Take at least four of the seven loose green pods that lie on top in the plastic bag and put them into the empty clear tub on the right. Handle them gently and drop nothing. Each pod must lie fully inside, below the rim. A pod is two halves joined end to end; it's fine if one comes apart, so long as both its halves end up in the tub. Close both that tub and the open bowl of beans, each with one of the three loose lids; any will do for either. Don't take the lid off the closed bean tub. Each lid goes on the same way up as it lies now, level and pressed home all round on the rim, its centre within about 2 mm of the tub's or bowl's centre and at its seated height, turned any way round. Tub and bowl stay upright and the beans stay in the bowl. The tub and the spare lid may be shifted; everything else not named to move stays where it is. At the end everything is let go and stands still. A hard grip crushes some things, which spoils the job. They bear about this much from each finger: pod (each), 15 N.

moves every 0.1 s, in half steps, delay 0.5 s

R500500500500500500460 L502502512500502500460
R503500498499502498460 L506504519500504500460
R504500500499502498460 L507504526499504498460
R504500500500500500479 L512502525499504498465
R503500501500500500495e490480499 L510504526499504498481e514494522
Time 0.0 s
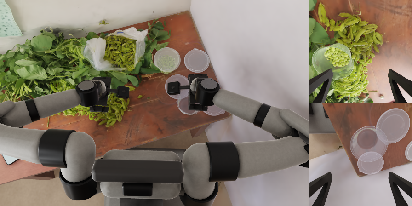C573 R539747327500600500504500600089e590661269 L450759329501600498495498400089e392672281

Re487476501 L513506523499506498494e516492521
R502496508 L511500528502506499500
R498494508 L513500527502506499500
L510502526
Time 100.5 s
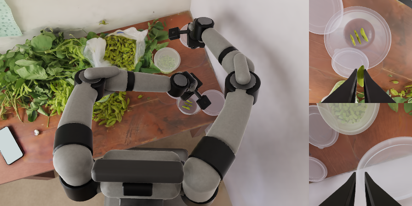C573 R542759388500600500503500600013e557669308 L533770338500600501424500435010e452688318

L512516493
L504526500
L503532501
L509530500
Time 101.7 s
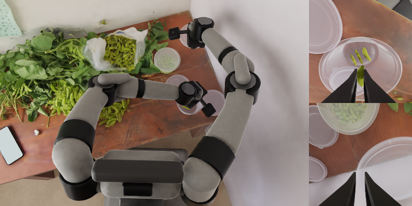C573 R542759388500600500503500600013e557669308 L539782334498600499424498435010e460696316

L510512501503502496511
L509506500503502496511
L511498503503502496508
L509496504
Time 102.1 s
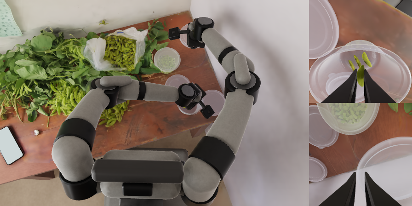C573 R542759388500600500503500600013e557669308 L539786334498600499424498435010e461699316

L509484504
L508472502
L506466503
L505478504
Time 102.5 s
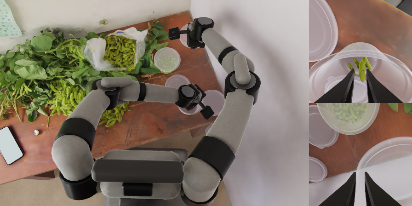C573 R542759388500600500503500600013e557669308 L539788333499600499424498435020e461700315

L498482505
L499476503
L502468503
L502470503
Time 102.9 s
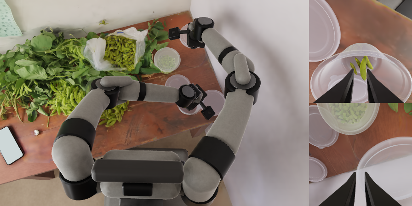C573 R542759388500600500503500600013e557669308 L540785333500600500423500436020e461699316

L499474503
L500476504
L500480504
L500482504
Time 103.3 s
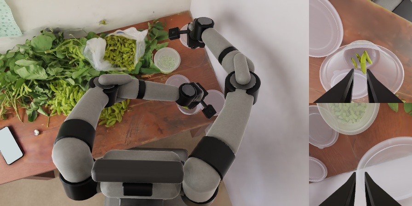C573 R542759388500600500503500600013e557669308 L540781333500600500423500436020e460696316

L501484502
L502482503
L501484502
L500486504
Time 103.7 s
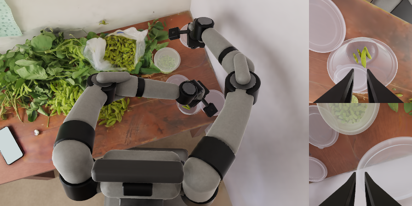C573 R542759388500600500503500600013e557669308 L540776333500600500423500436020e459693317

L500488504
L501488502
L503488501
L501488502
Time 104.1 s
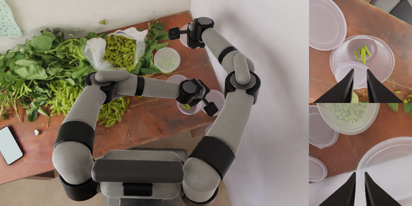C573 R542759388500600500503500600013e557669308 L540773333500600500423500436020e459691317

L502488503
L502488503
L502488503
L501488502
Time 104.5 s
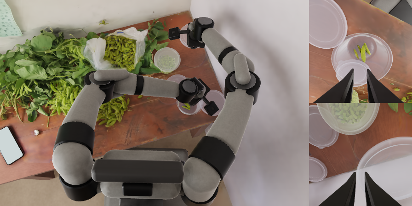C573 R542759388500600500503500600013e557669308 L540771333500600500423500436020e458690318

L501488502
L501488502
L502490503
L502494503
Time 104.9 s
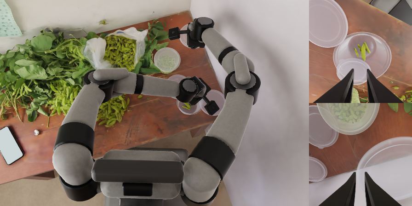C573 R542759388500600500503500600013e557669308 L540769333500600500423500436020e458689318

hold
hold
hold
hold
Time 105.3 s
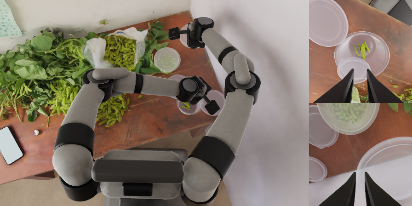C573 R542759388500600500503500600013e557669308 L540767333500600500423500436020e458688318

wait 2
L490504508500500500513
L480508513500502500513
L475512516500502500508
L477510517
L481510515502504499500
L482510517502506499500
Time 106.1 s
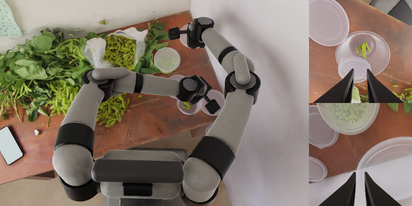C573 R542759388500600500503500600013e557669308 L540767334500600500424500436023e457688318

L486508517
L485508518
L484508520503504496500
L480510522503504496500
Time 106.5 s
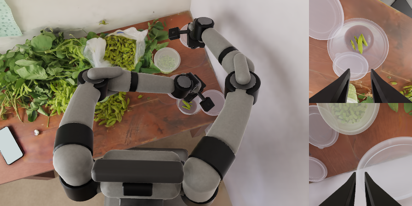C573 R542759388500600500503500600013e557669308 L535769336498600499424498435033e454688318

L482510521
L481510520503504498500
L481510520
L483510519
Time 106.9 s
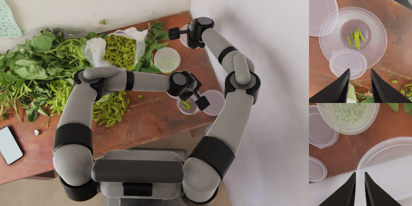C573 R542759388500600500503500600013e557669308 L531771338498600498422497437033e451688318

L483514519503504498500
L485514518
L483516519
L485516518501504497500
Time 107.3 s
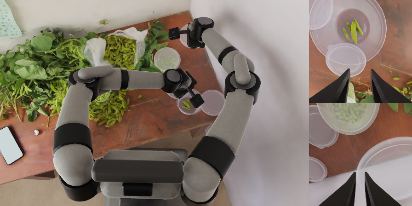C573 R542759388500600500503500600013e557669308 L527772341499600499421498439033e447688318

L485516515
L487512514
L489510513
L492510511
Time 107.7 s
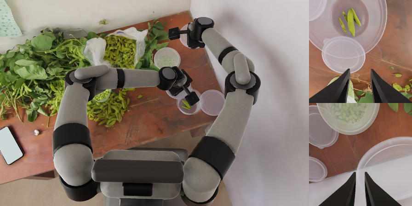C573 R542759388500600500503500600013e557669308 L523774345499600500420499440033e445688318

L498512508
L502514503
L505516502
L507514501
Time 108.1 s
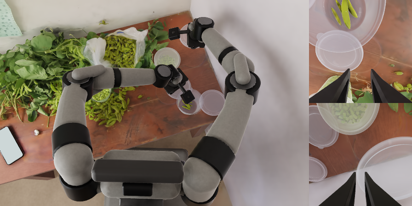C573 R542759388500600500503500600013e557669308 L519776347498600499420498441033e443688317

L505514502
L509512500503506496500
L508512498
L506512499
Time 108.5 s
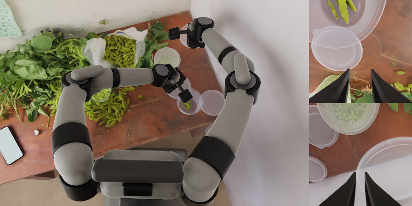C573 R542759388500600500503500600013e557669308 L517778349498600499420498440033e442689317

L506514499
L506514499
L508514498
L508512498
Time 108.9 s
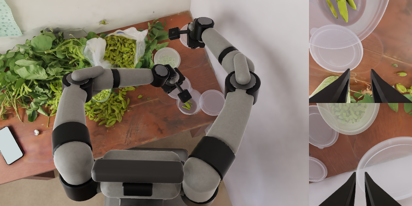C573 R542759388500600500503500600013e557669308 L517780349499600500420499440033e443690317

L508512498
L506514499
L506510499
L508506498
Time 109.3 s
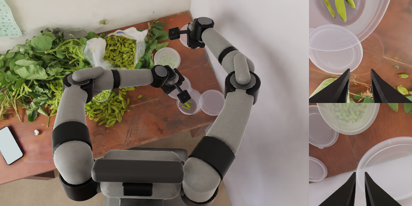C573 R542759388500600500503500600013e557669308 L517782350499600500420499440033e443691317

L508502498
L508502498
L508502498
L508502498
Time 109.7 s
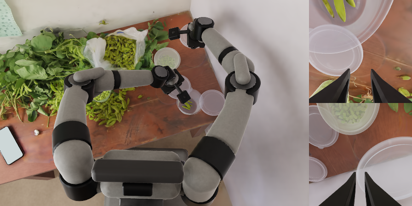C573 R542759388500600500503500600013e557669308 L516784350499600500420499440033e443692317

L507502496
L505502497
hold
hold
hold
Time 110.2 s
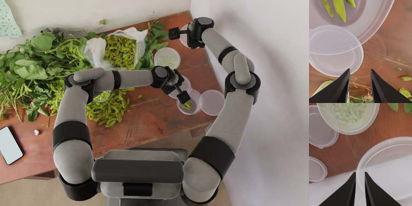C573 R542759388500600500503500600013e557669308 L517784350499600500419500441033e443692317

L499512498
L501524497
L500532496
L502522495
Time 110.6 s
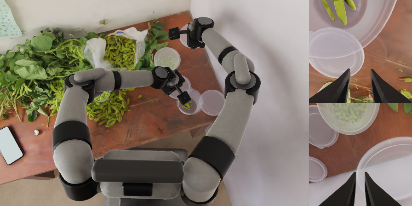C573 R542759388500600500503500600013e557669308 L518784349500600500419500442033e444693317

L501520497
L503524501
L500520500
L501516497
L502512499
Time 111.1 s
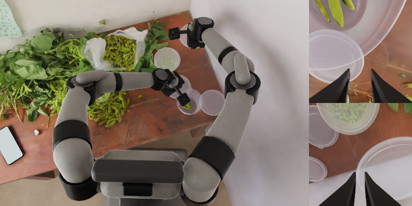C573 R542759388500600500503500600013e557669308 L517789349500600501419500442033e445695317

L500512500
L500510500
L500506500498500501467
L500502500498500501467
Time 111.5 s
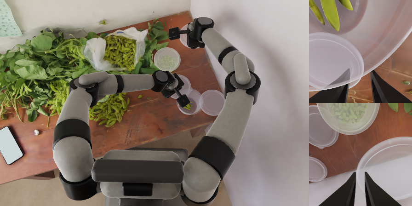C573 R542759388500600500503500600013e557669308 L518793349500600501419500442033e446698316

L500498500500498500481
L500498500501498502487
L498498501501498502487
L497500502501498502487
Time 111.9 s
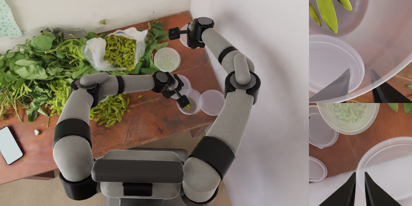C573 R542759388500600500503500600013e557669308 L518795349500600500419500442026e446699316

hold
hold
L492496498
L484492495
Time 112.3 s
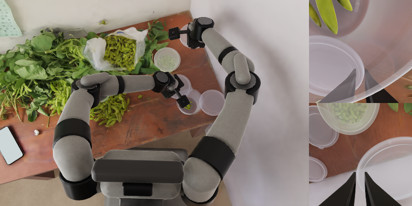C573 R542759388500600500503500600013e557669308 L518795349500600500419500442014e447699316

L476492490
L468490495
L467490493
L474490494
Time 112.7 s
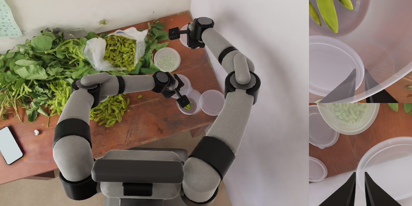C573 R542759388500600500503500600013e557669308 L518795349499600501419500441013e446699316

L475488496
L476486493
L474484494
L472484495
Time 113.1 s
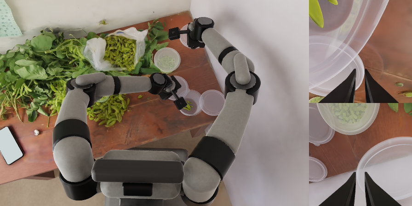C573 R542759388500600500503500600013e557669308 L514794346499600500419499442013e443697316

L472484495
L483490498
L488486500
L493476499
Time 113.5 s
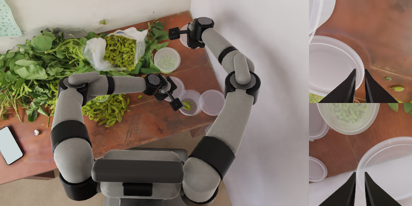C573 R542759388500600500503500600013e557669308 L509791344499600500419499442013e438694315

L490470499
L487470501
L488474500
L491474500
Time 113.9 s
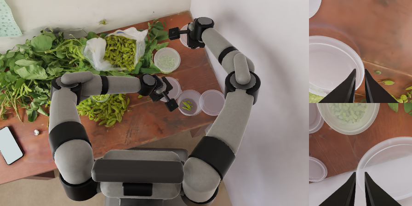C573 R542759388500600500503500600013e557669308 L505789343499600500419499442013e434691315

L496472500
L496468500
L497466502
L497466502
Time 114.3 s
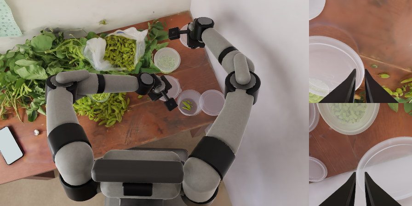C573 R542759388500600500503500600013e557669308 L504784343500600501419500442013e431687314

L497468502
L497466502
L497472502
L497484502
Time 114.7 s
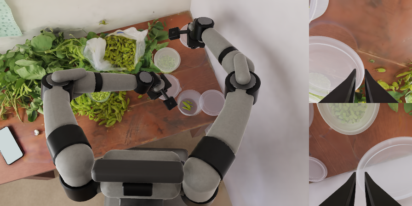C573 R542759388500600500503500600013e557669308 L503779342500600501419500442013e430684314

L496494500
L496498497
hold
hold
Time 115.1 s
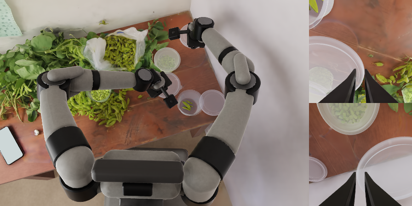C573 R542759388500600500503500600013e557669308 L503773343500600501419500442013e428680314

hold
hold
hold
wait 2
R499500487 L488498500500498500490
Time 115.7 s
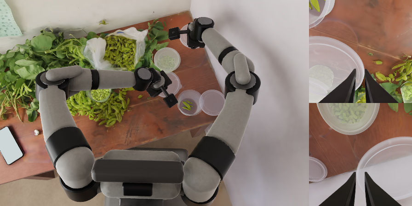C573 R542759388500600500503500600013e558669308 L503771343499600501419500442013e428679313

R498502476 L478496498500496500490
R496502468 L470498499500494500490
R508500473 L468498500500494500490
R508498473 L470500499500494500490
R505498472 L471500498502494499490
R502498471 L474500498501494497490
R505498476 L477500499501494497490
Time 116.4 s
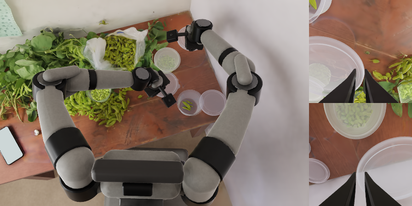C573 R539760385499600499502501600013e559668307 L500770342499600500420499440013e426678312

R505498476 L476500502502494499490
R503500473 L476498497502494499490
R502500471 L471500498502494499490
R504500470 L470500500501494497490
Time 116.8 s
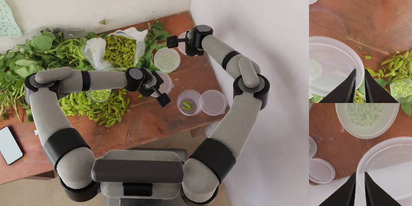C573 R539760379499600499502501600013e562666304 L494770341498600499423498437013e422677310

R504500470 L470500500501494497490
R504500470 L474498498502494499490
R504500470 L475498496
R503498476 L480500497501496497490
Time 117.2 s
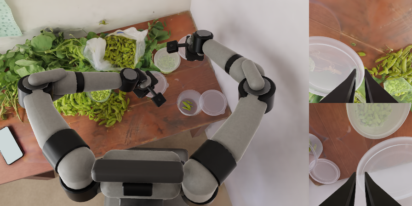C573 R539760374499600499502501600013e565664302 L489769341498600499425498433013e418675308

R503500476 L475500500501494497490
R503500473 L474500498502494499490
R503500469 L474498498503496498490
R504500470 L476498497503496496490
